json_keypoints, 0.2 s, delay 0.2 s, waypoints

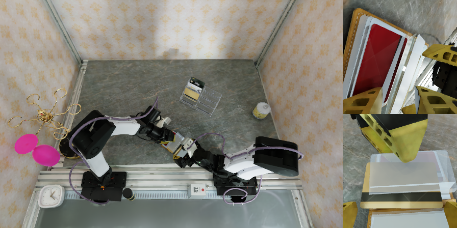R 139 -54 30, 56 65 -52, 76 -65 0, 85. L 178 -10 39, -18 -75 -63, -12 -62 77, 27. Camera -189 15 960, 49 -2 -87, -1 -100 2
{"right": {"points": [71.7, -131.9, 91.7, 99.6, -20.2, 29.5, 178.5, -88.7, 29.7]}, "left": {"points": [198.6, 80.2, 115.3, 174.7, -24.9, 57.5, 180.3, 4.6, 20.9]}}

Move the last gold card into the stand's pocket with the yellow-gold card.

{"right": {"points": [70.1, -132.5, 89.9, 101.3, -23.9, 26.1, 175.1, -88.9, 27.5]}, "left": {"points": [201.4, 79.0, 117.9, 177.0, -26.4, 60.7, 183.4, 3.2, 23.5]}}
